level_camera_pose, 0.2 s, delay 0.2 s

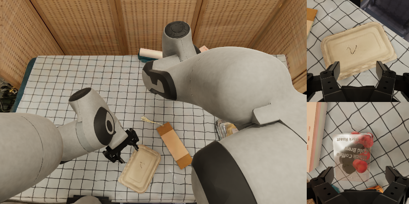R 90 711 438, 8 99 13, -60 15 -79, 85. L -96 753 117, 34 87 -37, -73 0 -68, 59. Camera 839, 0 91 41, 100 0 0
R522678359508599513440515421085 L476688279534587463427500432059

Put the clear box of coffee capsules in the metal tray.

R523679362511599513439517423085 L477688280534587463427500432060
